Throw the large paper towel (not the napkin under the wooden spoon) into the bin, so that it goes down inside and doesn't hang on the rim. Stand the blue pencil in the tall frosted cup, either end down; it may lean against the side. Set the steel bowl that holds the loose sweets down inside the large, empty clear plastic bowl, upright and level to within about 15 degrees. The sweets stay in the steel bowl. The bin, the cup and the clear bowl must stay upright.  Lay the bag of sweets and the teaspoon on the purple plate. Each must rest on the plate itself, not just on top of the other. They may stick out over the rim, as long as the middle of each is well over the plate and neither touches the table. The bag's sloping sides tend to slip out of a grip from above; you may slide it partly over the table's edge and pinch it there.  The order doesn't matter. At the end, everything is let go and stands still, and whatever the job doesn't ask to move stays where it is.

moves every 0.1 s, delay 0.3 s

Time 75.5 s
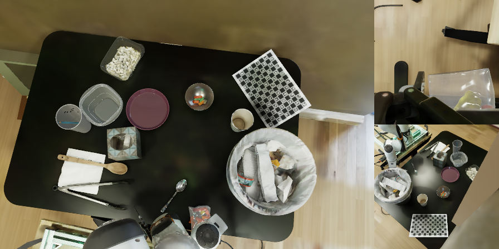C577 R510796202497598481401499510088e473629213

R503504507503501499500
R503502507503501499500
R503501506503500499500
R503501506503500498500
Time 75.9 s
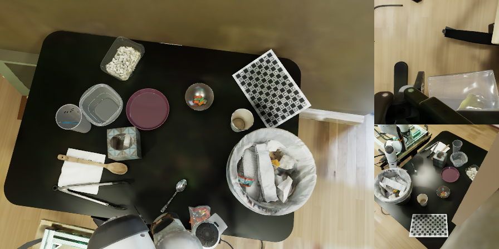C577 R510799202497598480401499510088e475631214

R503500505
R501500503
hold
hold
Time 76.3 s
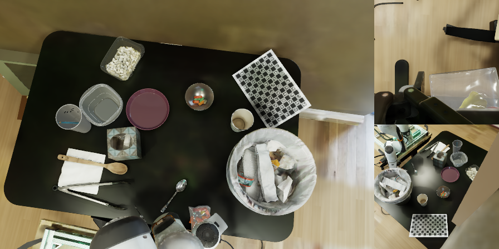C577 R510799203498598482401500511088e475631214

hold
hold
hold
R499500500500500501460
